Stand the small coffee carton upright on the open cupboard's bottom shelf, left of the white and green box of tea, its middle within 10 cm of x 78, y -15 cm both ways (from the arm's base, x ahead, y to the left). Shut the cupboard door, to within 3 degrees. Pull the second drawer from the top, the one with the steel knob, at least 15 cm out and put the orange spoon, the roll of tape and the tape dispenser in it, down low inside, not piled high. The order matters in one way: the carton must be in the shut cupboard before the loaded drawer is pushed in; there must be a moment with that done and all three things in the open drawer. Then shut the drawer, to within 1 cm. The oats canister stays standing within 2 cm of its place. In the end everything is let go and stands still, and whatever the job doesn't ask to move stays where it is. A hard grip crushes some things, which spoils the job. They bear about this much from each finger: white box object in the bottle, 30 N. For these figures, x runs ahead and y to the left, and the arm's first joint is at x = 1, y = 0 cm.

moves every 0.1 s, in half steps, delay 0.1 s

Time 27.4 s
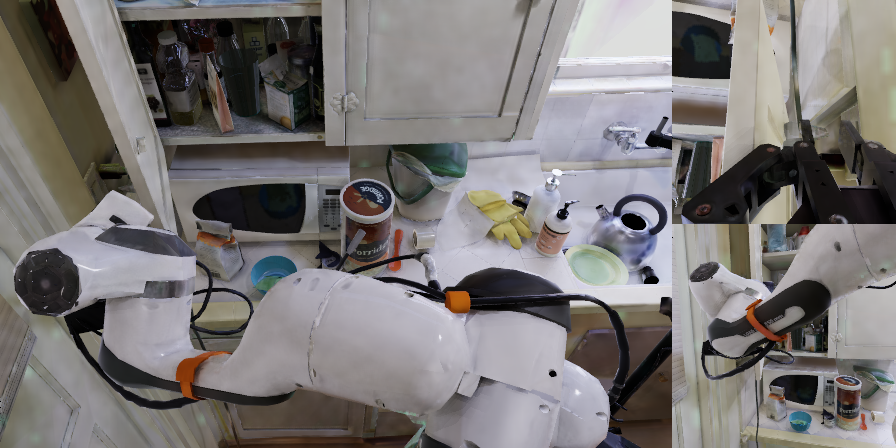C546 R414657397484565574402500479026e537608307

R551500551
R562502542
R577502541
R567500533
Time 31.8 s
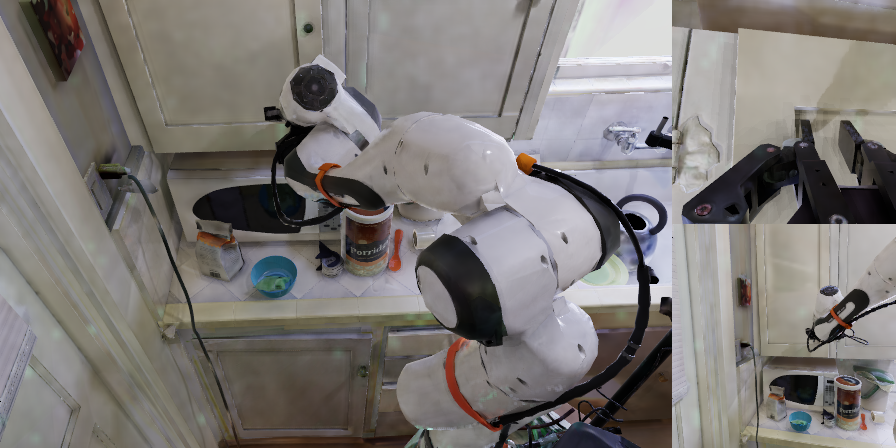C546 R477657483484566574402498480026e546599338

R498496541
R497496543
R498496541
R499496537
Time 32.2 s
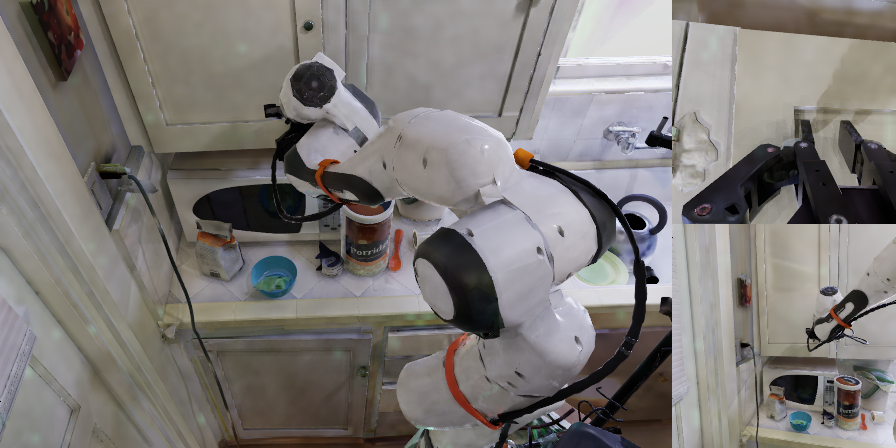C546 R477657485484566574402498480026e546599340

R498496533
R497496529
R499496525
R499496525
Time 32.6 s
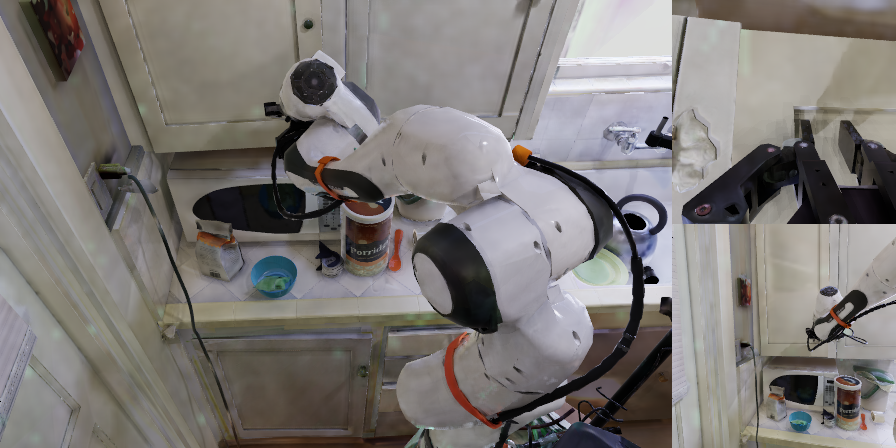C546 R477657487484565574402499480026e546599342

R499496523
R502496520
R505496518
R508496515
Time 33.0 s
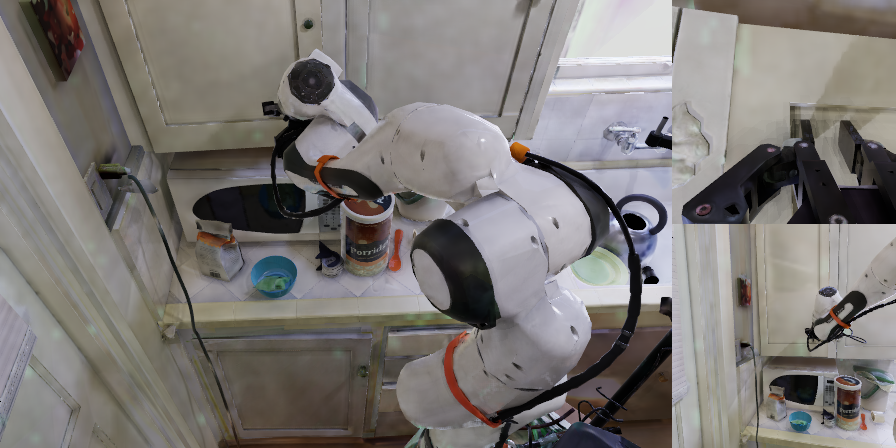C546 R475657488484565574402500479026e546599343

R510498514
R510498514
R511502485502502501526
R512508454502502501526
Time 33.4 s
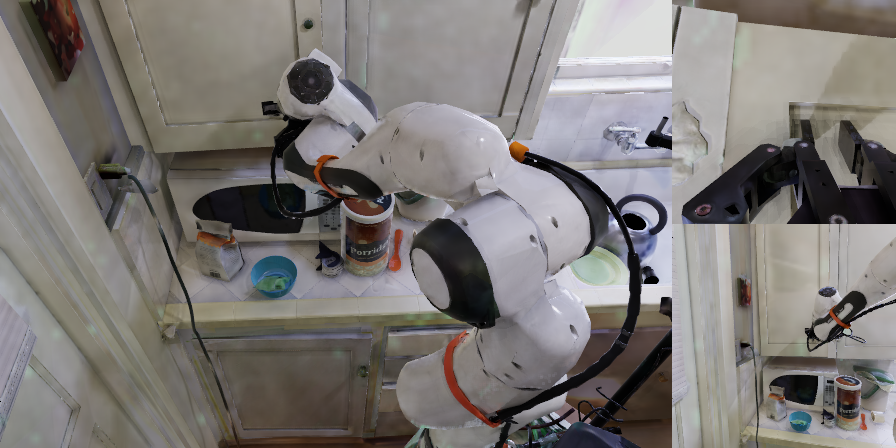C546 R475657488484565574402500478028e546599342

R515512425502504501524
R524512424500506500515
R527518406498508499506
R526526391496508499500
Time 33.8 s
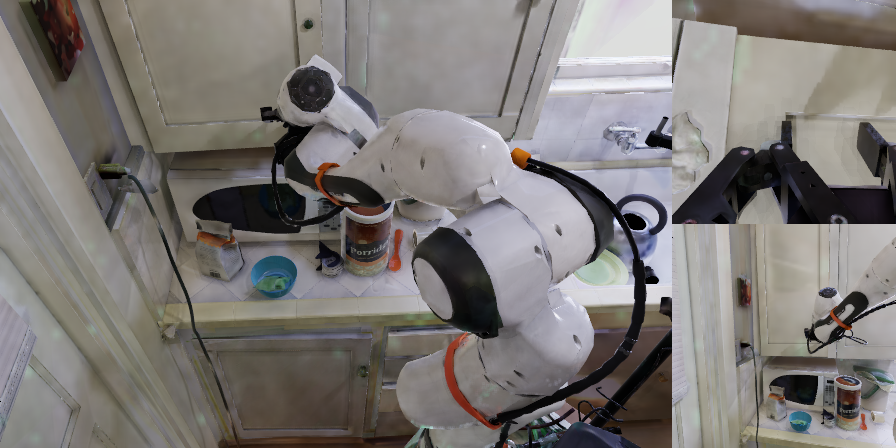C546 R476658483484565575402501478053e546599338

R523536377492510498500
R519534391492510500500
R527540391489512496500
R535548394487516496500
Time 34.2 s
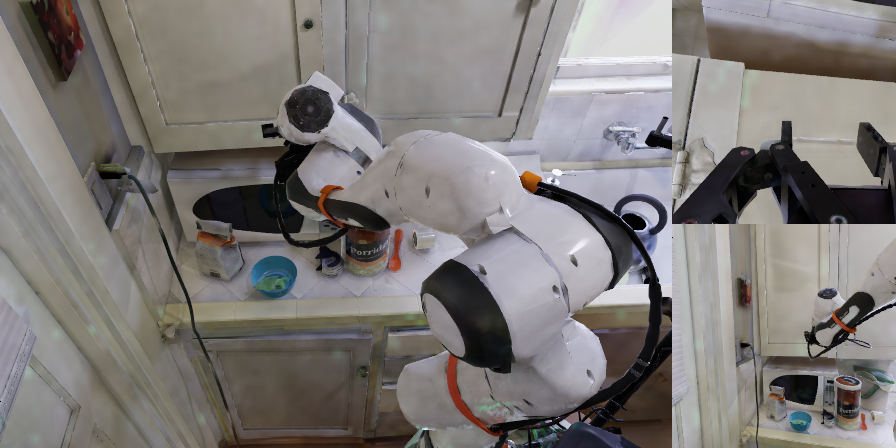C546 R478662472487566574402503480053e547600329

R541556387483518495500
R534548404487516496500
R537550402485518495500
R541556402483520495500
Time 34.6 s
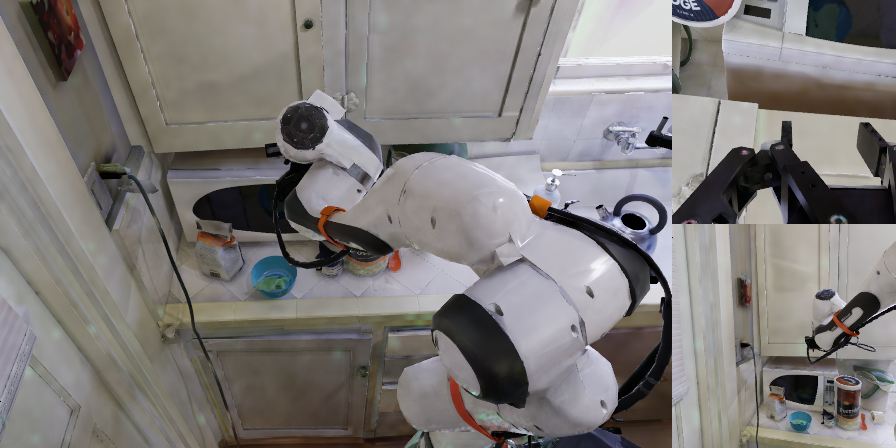C546 R482668462494571571401506486053e549601321

R545566397480522492500
R536554411483518495500
R539556409483518495500
R543560409481520492500
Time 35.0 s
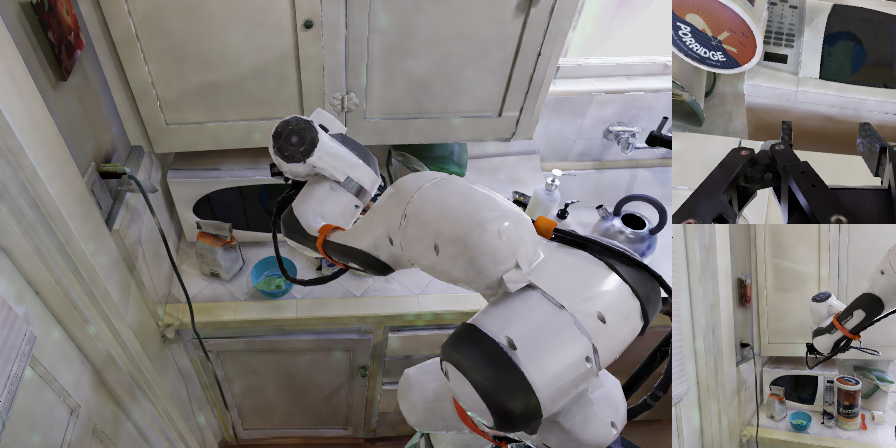C546 R486675453503576565401510492053e550602316

R547568402480522492500
R539556414483518493500
R541560414483518493500
R546564414482518490500
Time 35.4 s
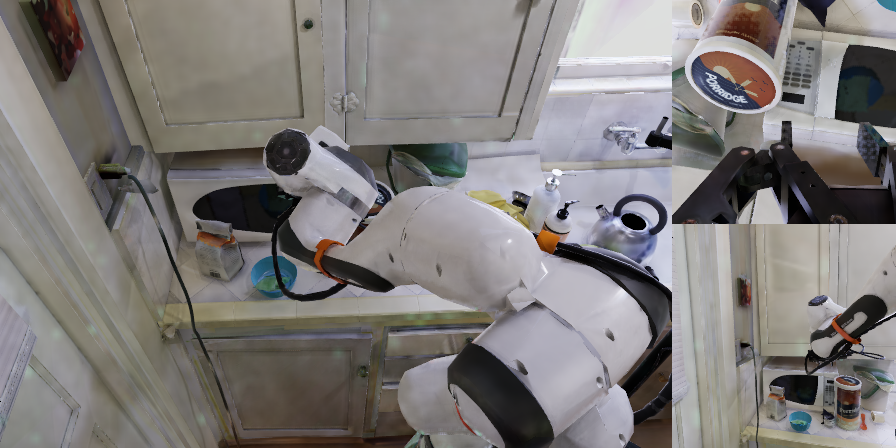C546 R491682445511580559401516498053e551603313

R549574409479520487500
R539562420484516491500
R541566423484516491500
R545570424483516488500
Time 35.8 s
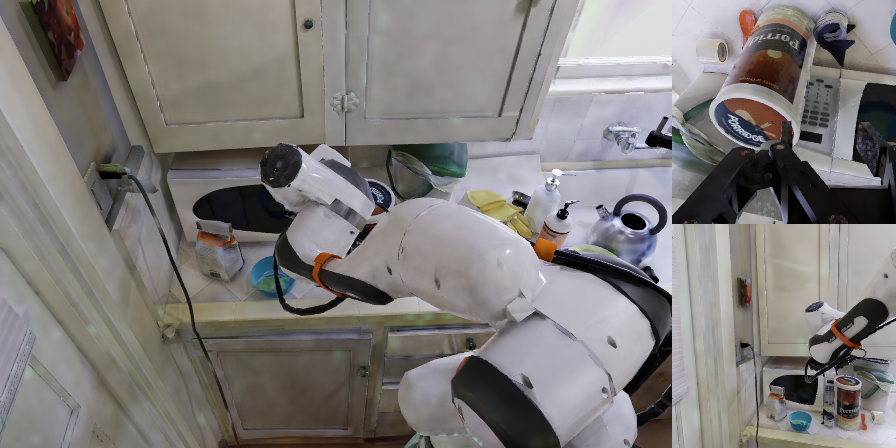C546 R496690438520583552403522502053e551604311

R550580419479518485500
R541566429483514488500
R540572433483512486500
R544578434481512486500
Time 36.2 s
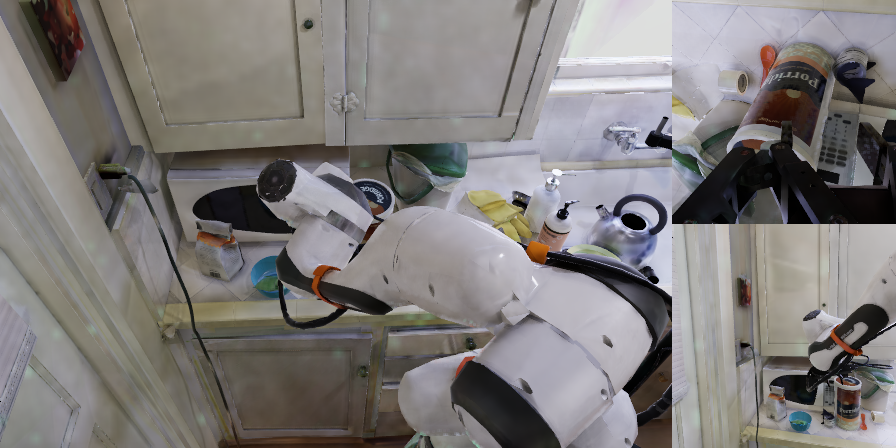C546 R502699431529585545405530505053e550604311

R549590431478514483500
R539576441483512486500
R541578448482510484500
R546580452483510480500
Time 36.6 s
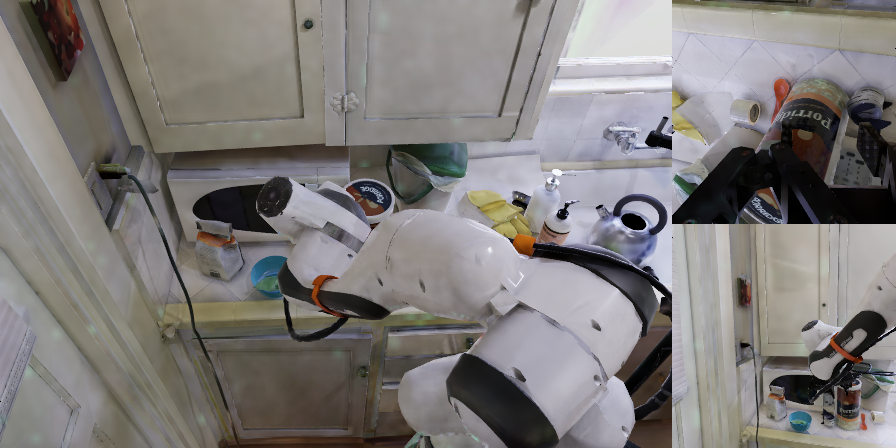C546 R507709425536586537407537504053e549603315

R555588452482510476500
R548574460486510479500
R549578463486508479500
R553580464484506476500
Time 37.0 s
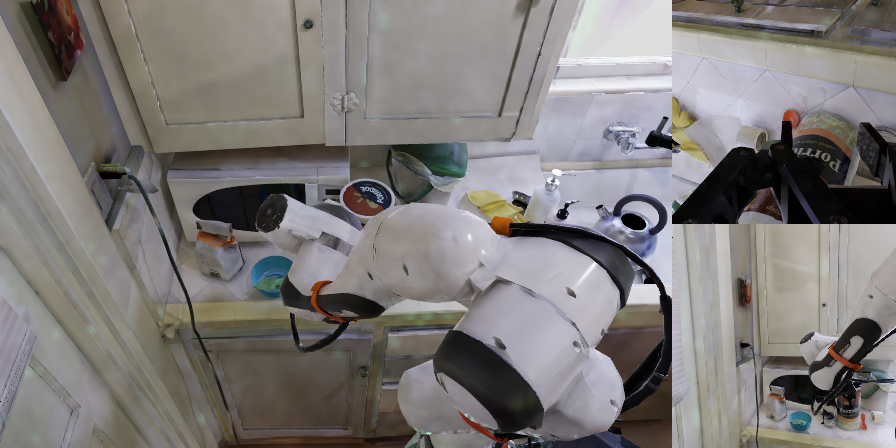C546 R512719421544585530411546502053e546601321

R560588462483506474500
R551574465486506477500
R549576465486506477500
R551578465487506475500
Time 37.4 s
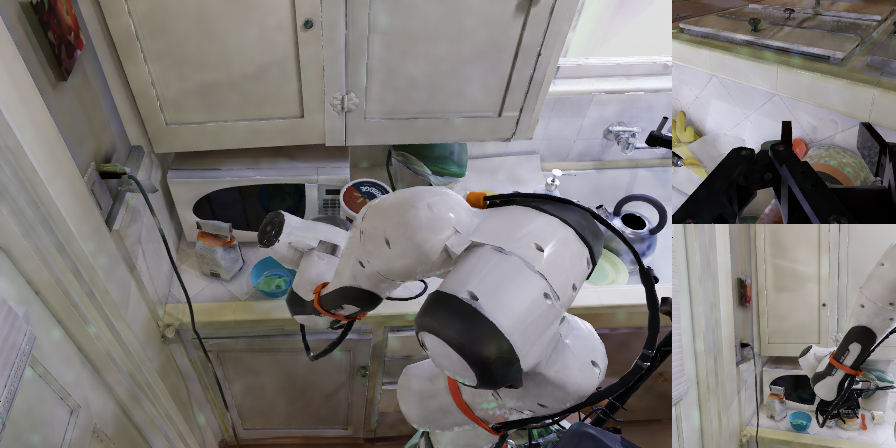C546 R518730419553582524416555498053e542600332

R554586467486506472500
R543572469488506479500
R542576471489506480500
R542578473492506479500
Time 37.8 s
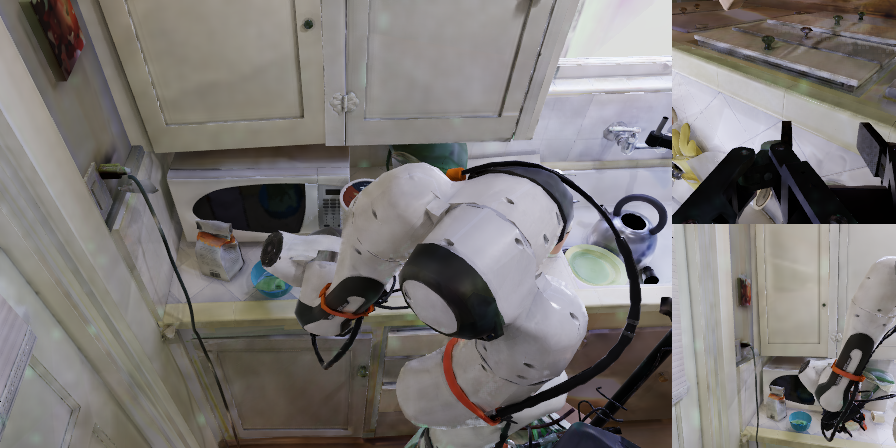C546 R524741416560578520422562494053e540601346

R548584473493506475500
R537570474494506479500
R537576476496506480500
R540580479498504480500
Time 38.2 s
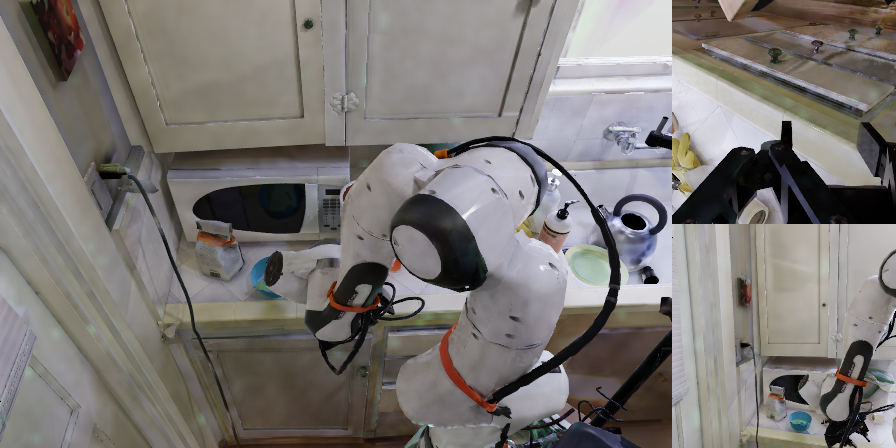C546 R528751414566573518427568492053e539604363

R546588479499504477500
R541572477498504480500
R540576479500502479500
R539578483505500478500
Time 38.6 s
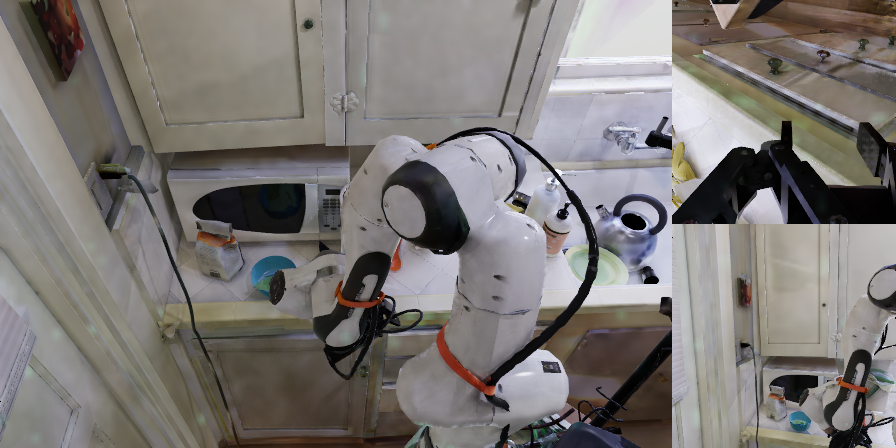C546 R533762413571569516432573490053e538612379

R543584484507498477500
R535568482506500481500
R537572482508500480500
R538572487510498480500
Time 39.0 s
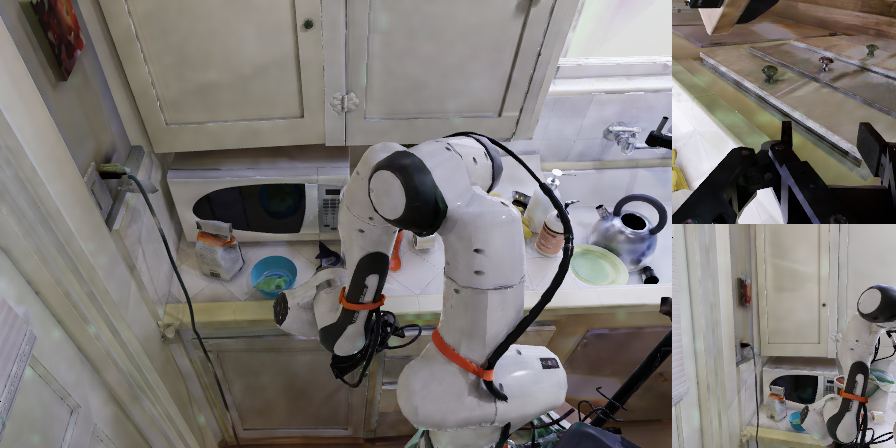C546 R538774412575564518437577491053e535622392

R543580490513496477500
R536564490512496481500
R538566491512496481500
R540568493512494481500
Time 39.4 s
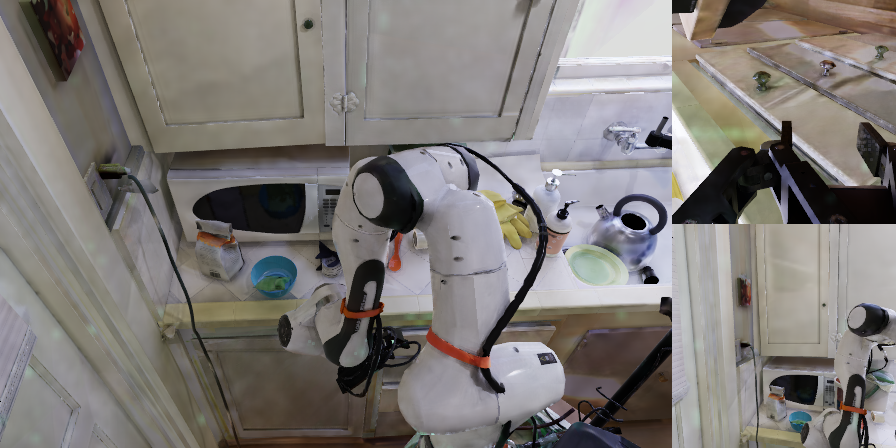C546 R542786411578558521442581492053e530634401

R545574497515494479500
R539558497512494481500
R542560498512494481500
R544562501512492481500
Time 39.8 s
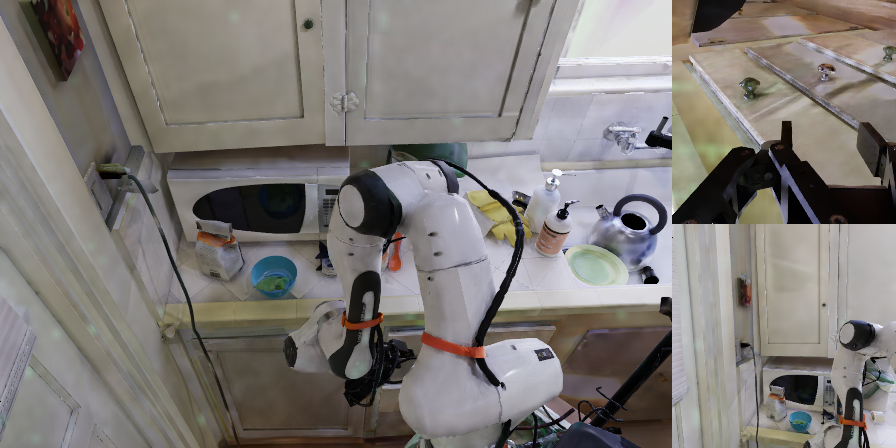C546 R547797411581553525447584494053e525646407

R551568505514492481500
R543552503514492483500
R547552504512492483500
R550554509512490483500
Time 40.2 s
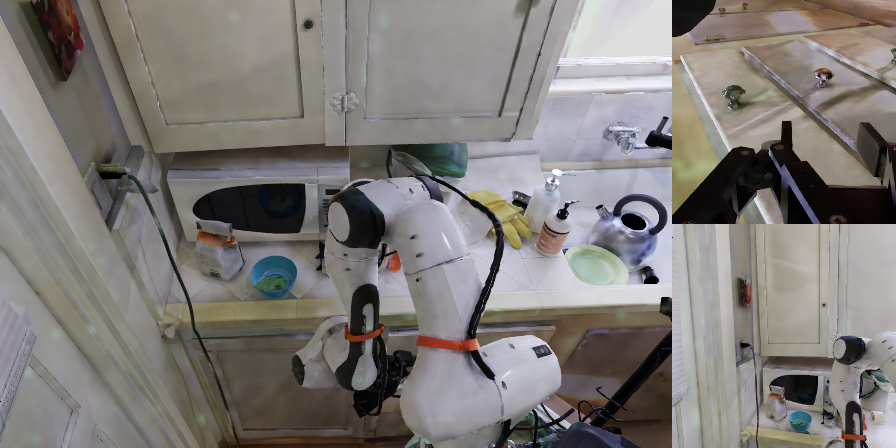C546 R553807412583548528452587495053e521659410

R555558513514490483500
R545544512513492485500
R549546511511490485500
R552546516511490485500
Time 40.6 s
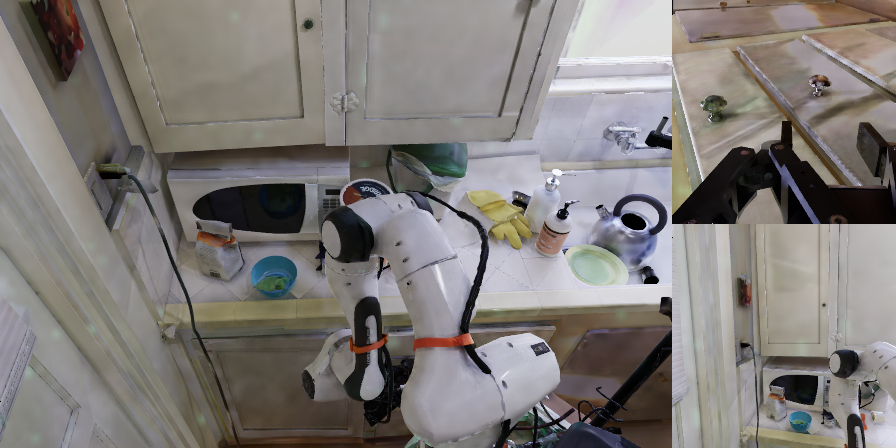C546 R560817413585543531456590495053e519671412

R557548520511488485500
R551538518510490486500
R545532516510490488500
R537526516511492491500
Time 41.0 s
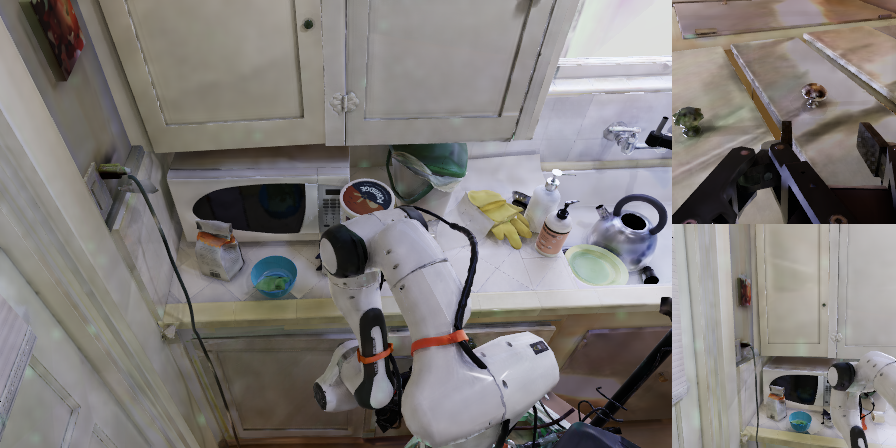C546 R567826414585539535460591495053e518681412

R532518518511492491500
R526512517509492490500
R522506515509492492500
R519502514509492492500
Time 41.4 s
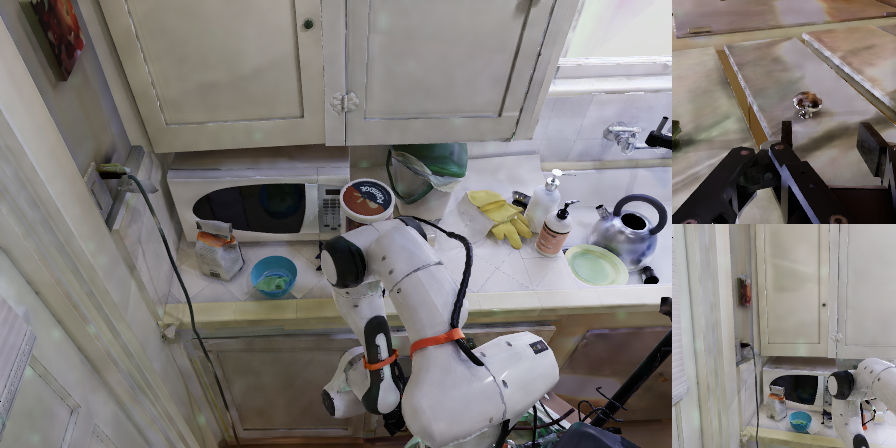C546 R572831415586537536462592496053e519688412

R515498513509492492500
R515496513509492492500
R513494512508494494500
R515494513508494494500
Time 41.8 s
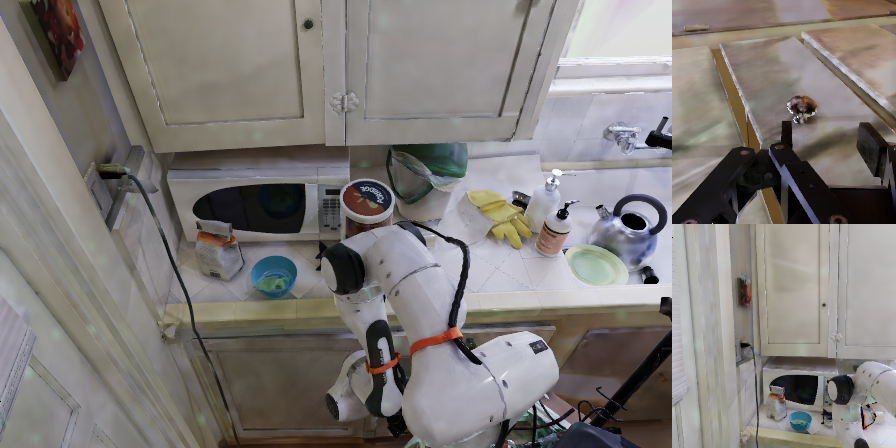C546 R574834416586536538463593496053e519692411

R511490512508494494500
R507486511508494494500
R504482508508494494500
R501478509508494496500
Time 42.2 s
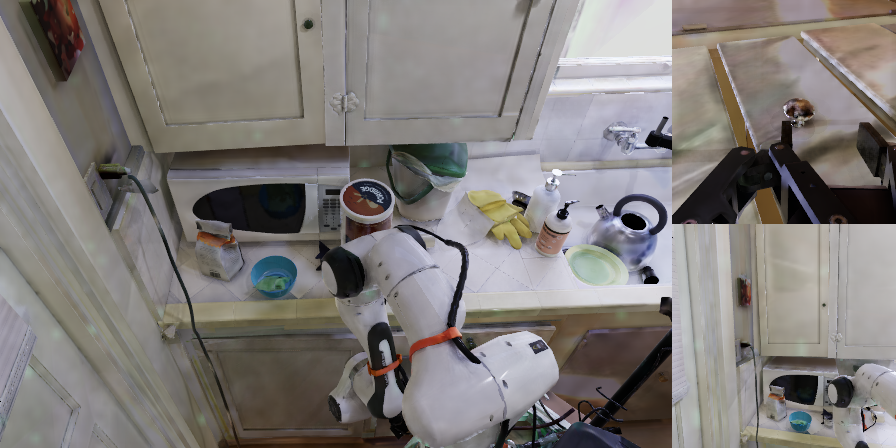C546 R575836416586535538464593496053e519694411

R501476509508494496500
R501476509508494496500
R502476507508496496500
R501480503505498497500
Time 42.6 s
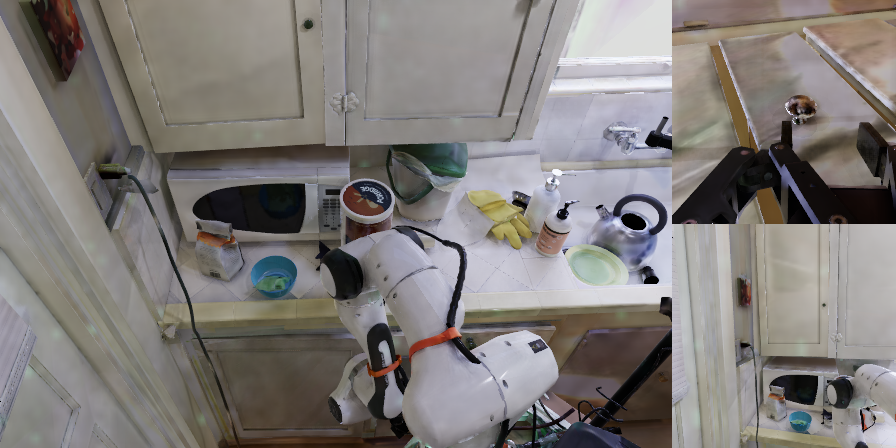C546 R575835418585533541465594498053e518694410

R501484498
R501488496
R501490496
R501492498
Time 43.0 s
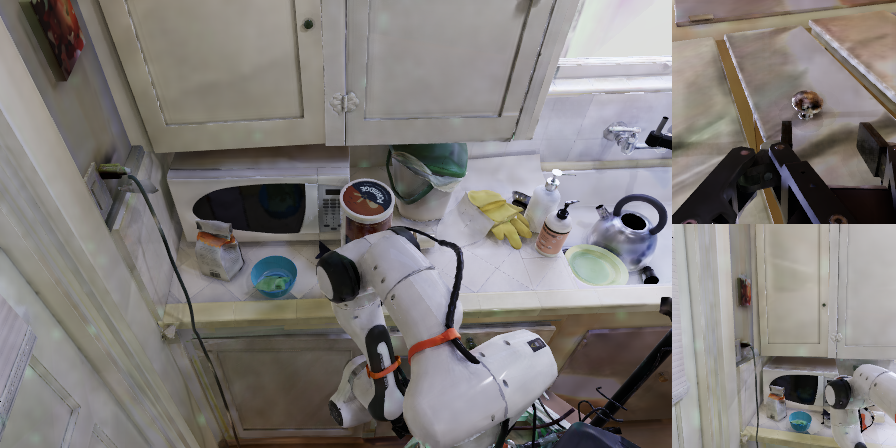C546 R575834418585532542465594498053e516694410

R501494498
R501498498
R501500496
R501502496
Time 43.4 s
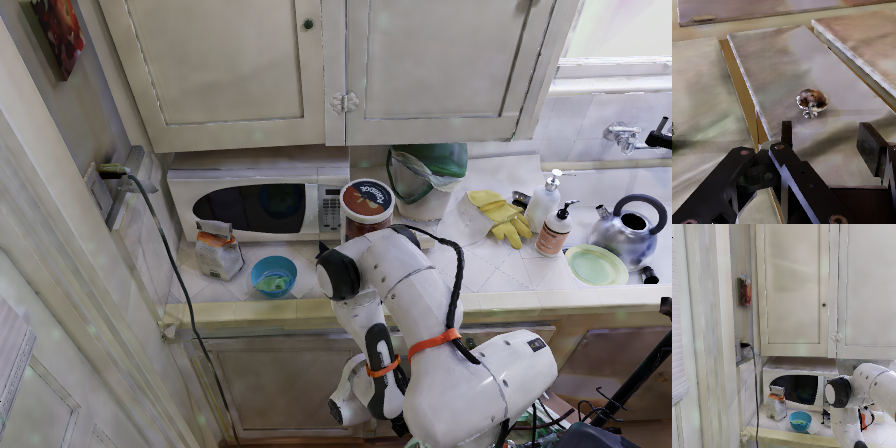C546 R575832418585532542466594499053e516693410

R501504496
R501504496
R501504498
R501504498
R526514510498502493500
R548524519497502489500
R564530528497502484500
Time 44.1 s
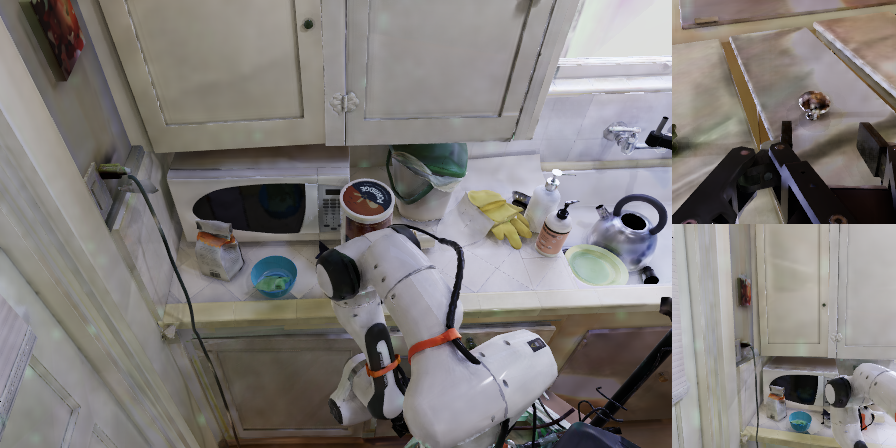C546 R577832418586530541467594499053e517694410

R561536527497502484500
R554540523497502489500
R544538520498502493500
R536534518
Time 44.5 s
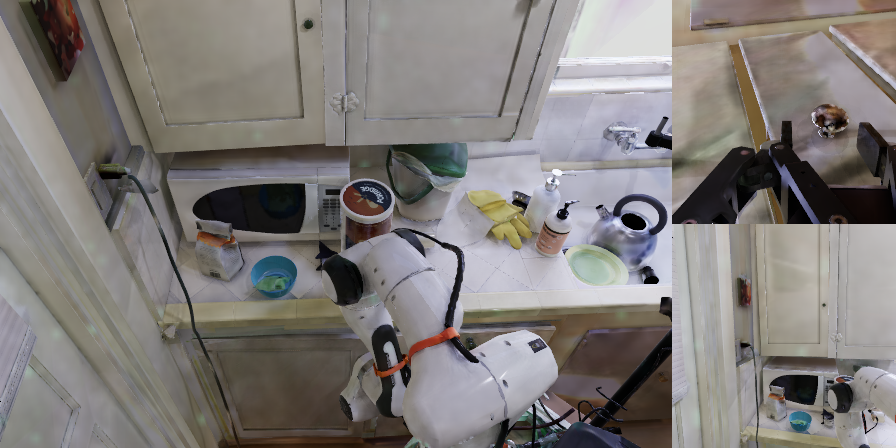C546 R586834422588525540472596500053e519698410

R530530518
R524528516
R520526517
R518526516
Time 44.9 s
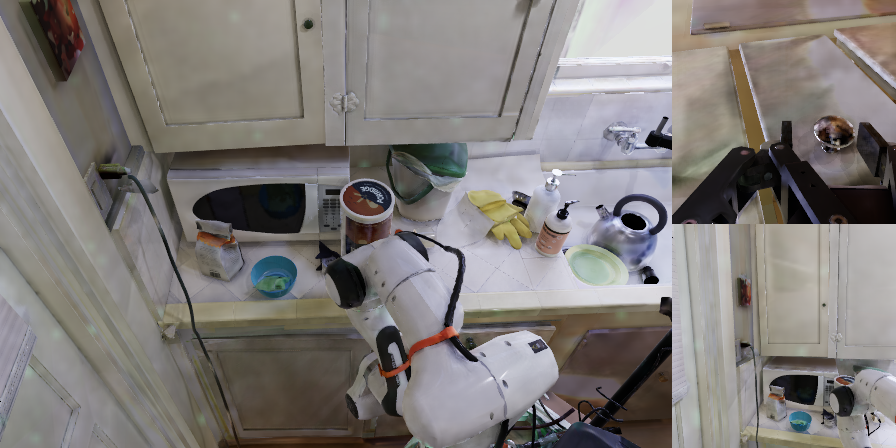C546 R590835423589524539473596501053e521700411

R518526516496496499500
R520528517496496499500
R516526515496496499500
R514524515496496499500
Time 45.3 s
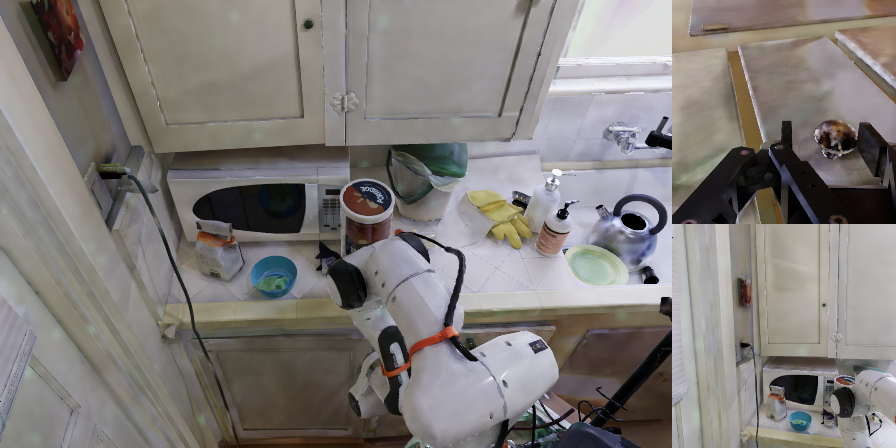C546 R591836424589524538474596501053e521701411

R510522514496496499500
R507520513496494499500
R507520511496494499500
R505520510496494499500
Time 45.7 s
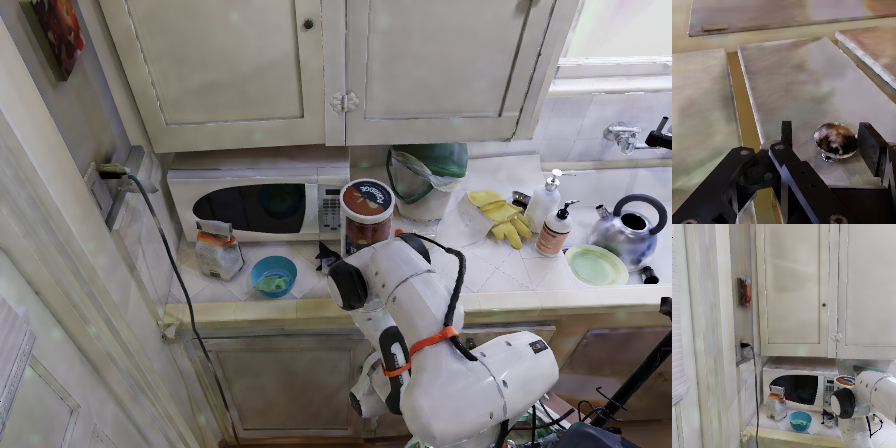C546 R592836424589524538474597501053e522702411

R503518509
R502514507
R501510504
R499504502
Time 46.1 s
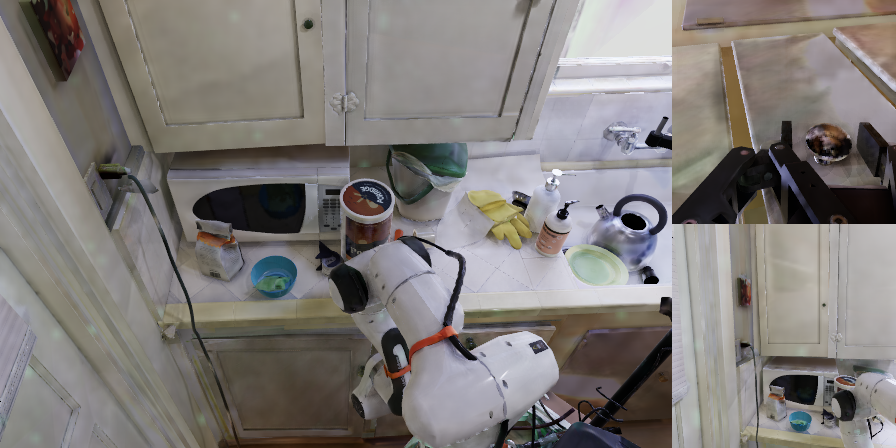C546 R593839425588524540474597499053e522704410

hold
R498496499
R498496499499500502460
R498496499499500502460
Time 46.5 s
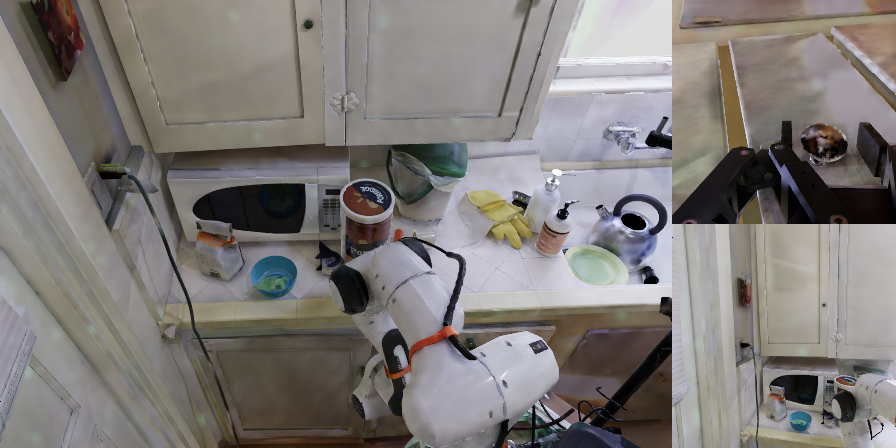C546 R593839425588524540474597499050e523704410

R498496499500500500460
R499496497500502500460
R499498497499502502466
R499498497499502502466
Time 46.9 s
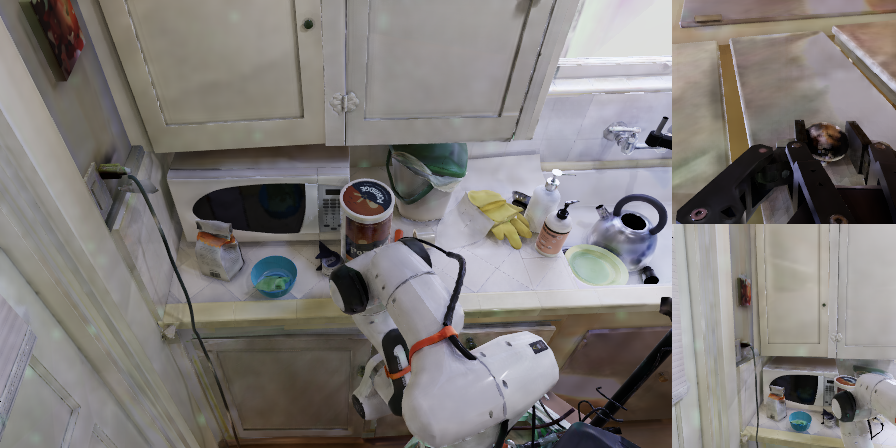C546 R593839426588524540475597498034e523704410

R499498497499502502466
hold
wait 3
R499498468499504502490
R501498437498508499490
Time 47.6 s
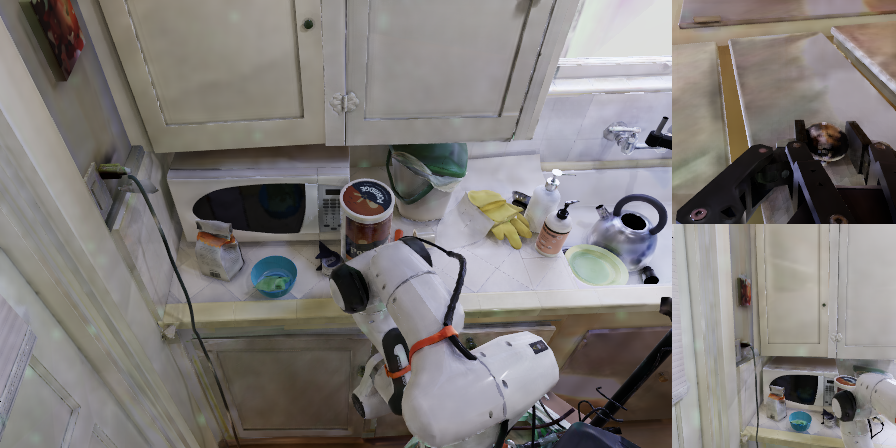C546 R593839426588525540474596498034e523704411

R502498427498508499490
R503498403498512499490
R504496392498514499490
R504496392499514497490
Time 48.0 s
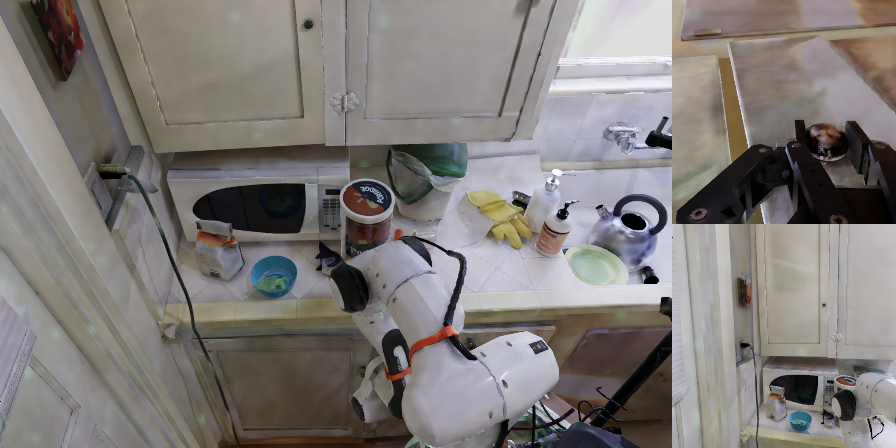C546 R593839418589526537473596497034e523703411

R503496415501512498490
R502496425501510496490
R503496438503508497490
R501496442503508497490
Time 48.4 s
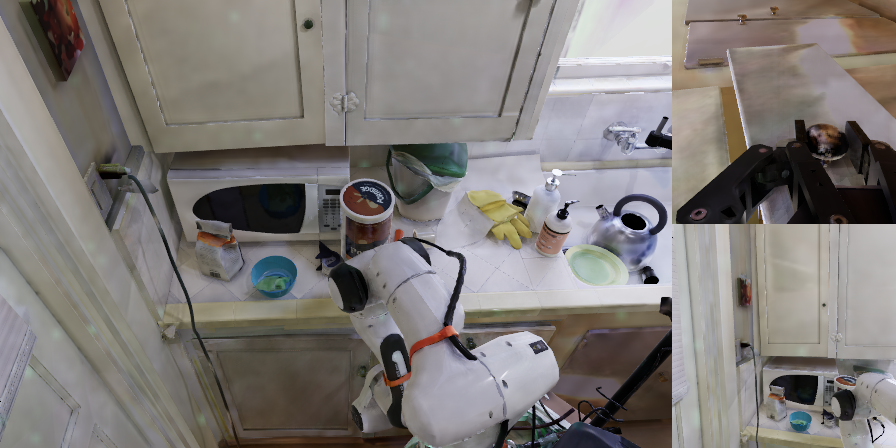C546 R594839409591527532472596496034e522703410

R502496446503508497490
R501496448503506497490
R501496448504506495490
R501496450504506495490
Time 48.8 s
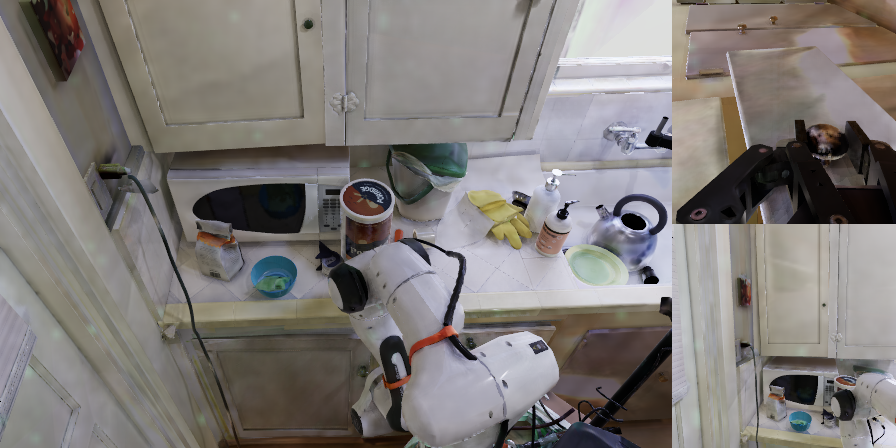C546 R594839406591528531472596496034e522704410

R501496450504506495490
R502496453506506495490
R500496458506506495490
R501496465506504495490
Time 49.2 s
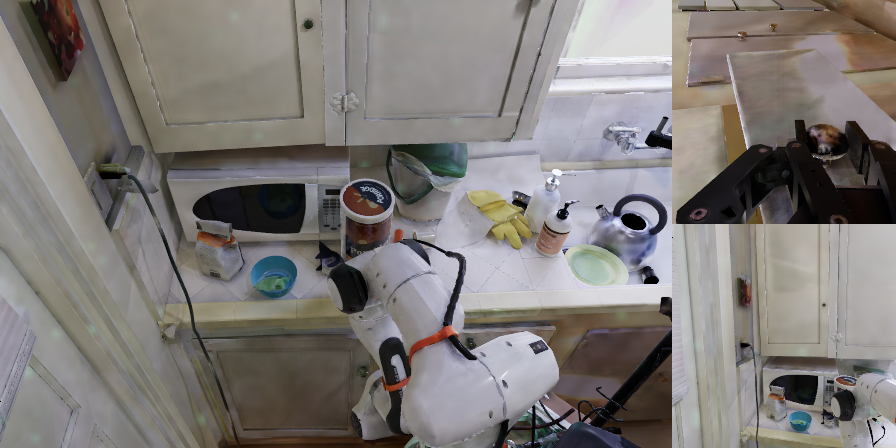C546 R594839402592528529472596496034e522704410

R501496469506504495490
R500496473506504495490
R500496473506504495490
R500496473506504495490
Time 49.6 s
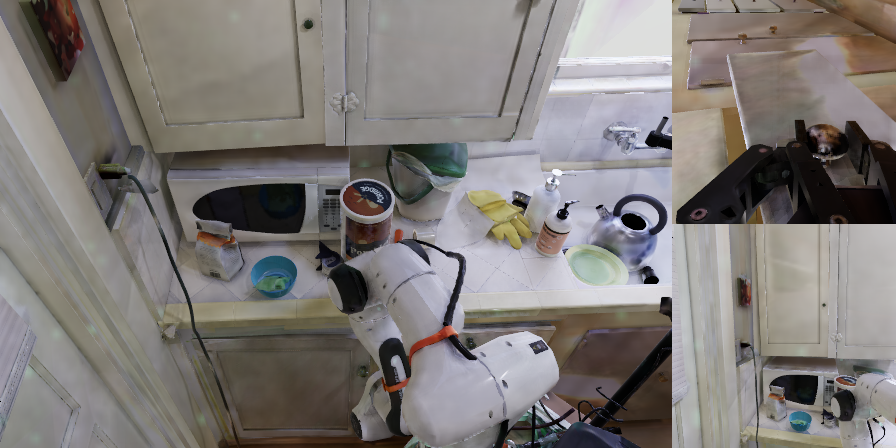C546 R594839402592528529472596496034e522704410

R501496475506502495490
R500496479506502495490
R501496484506502495490
R500496487506500495490
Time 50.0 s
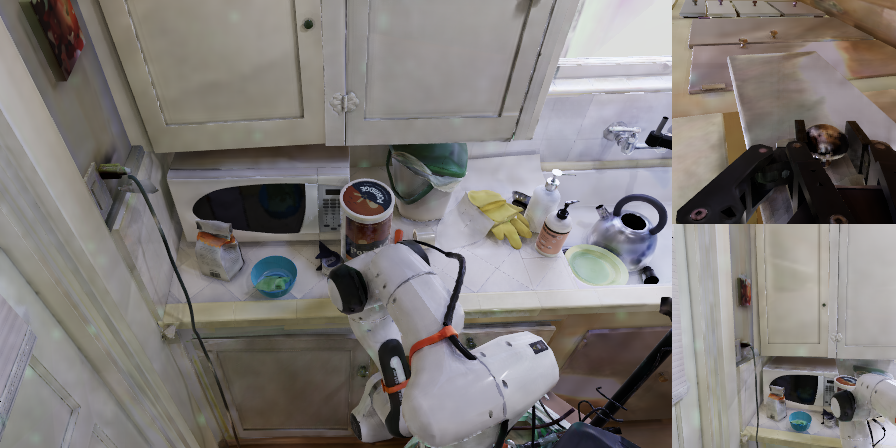C546 R594839400592527527473596496034e522705410

R500496494505500497490
hold
R500496506
R500496508
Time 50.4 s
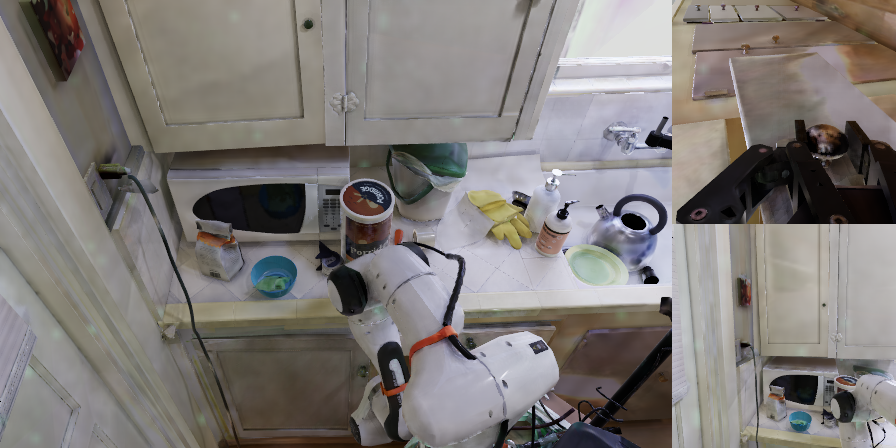C546 R594839398593527527473596497034e522705410

R500496508
R500496508503498499516
R500496508503498499516
R500496508503498499516
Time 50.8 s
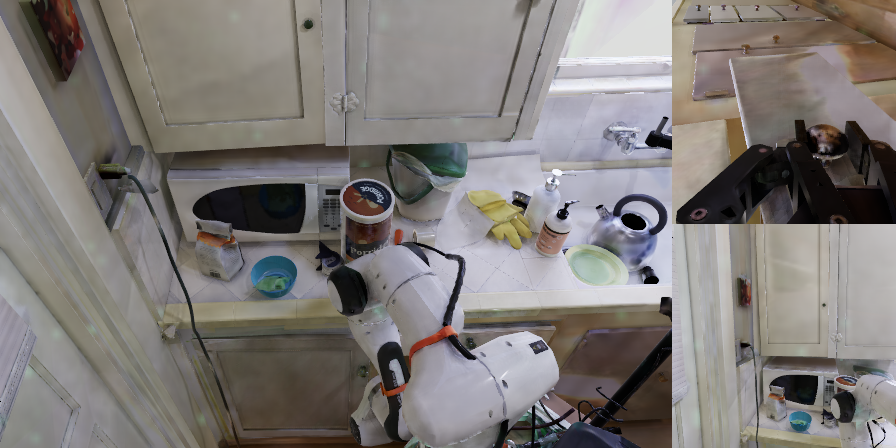C546 R594839398593526527474596499040e522705409

R500500508498498499510
R502504507
R504504508
R505504506
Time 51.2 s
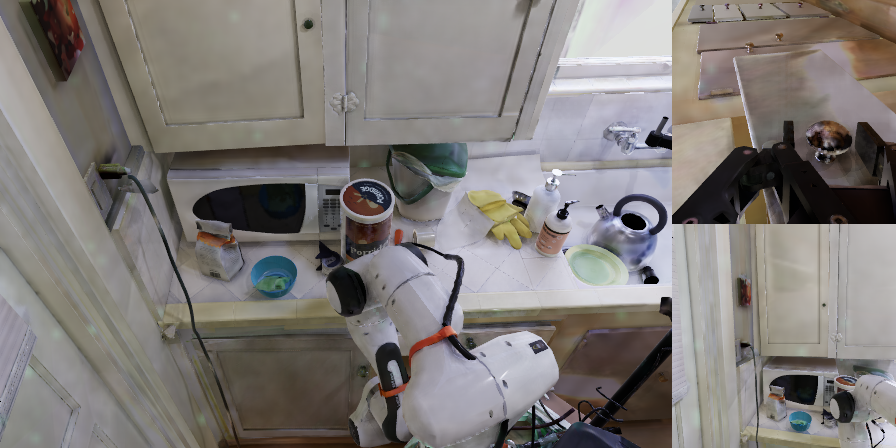C546 R593838398593525528474597500050e521705409

R505504506
R505504506
R503506503
R499506502
R498506499
